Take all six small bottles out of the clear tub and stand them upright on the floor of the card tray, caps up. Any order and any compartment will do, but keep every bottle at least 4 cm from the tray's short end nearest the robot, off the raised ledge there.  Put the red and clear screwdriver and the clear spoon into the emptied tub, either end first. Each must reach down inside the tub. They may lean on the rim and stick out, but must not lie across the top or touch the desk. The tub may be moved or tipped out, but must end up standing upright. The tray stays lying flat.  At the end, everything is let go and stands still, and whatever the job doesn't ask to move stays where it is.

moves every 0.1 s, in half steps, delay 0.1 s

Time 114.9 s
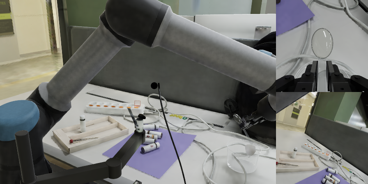C519 R593601455471575560590499544011

R498510501
R498508501
R498506501
hold
hold
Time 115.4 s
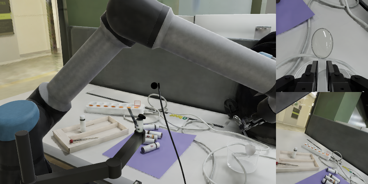C519 R593602455471574560590500544011

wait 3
R500508500
R500520500
R500532500
R500542500
R500548500
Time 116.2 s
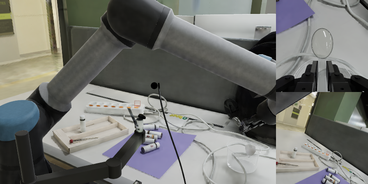C519 R593605455471574560590500544011

R500550500
R500546500
R500548500
R500548500
R500550500
